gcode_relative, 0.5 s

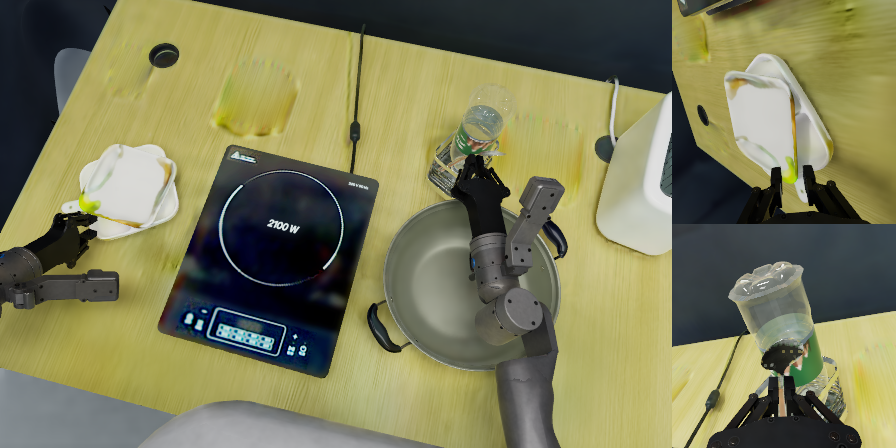R 559 -94 150, 95 29 -12, 25 -92 -30, 6. L 325 489 75, 71 -5 -70, -70 4 -71, 21. Camera 131 21 884, 34 9 -93, 25 -97 0

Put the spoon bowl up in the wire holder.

T1 G91 G1 X0.3 Y-0.4 Z-17.0 A1.3 B-0.2 C-0.1 S0.0
T2 G91 G1 X0.0 Y0.0 Z0.0 A0.0 B0.0 C0.0 S20.4
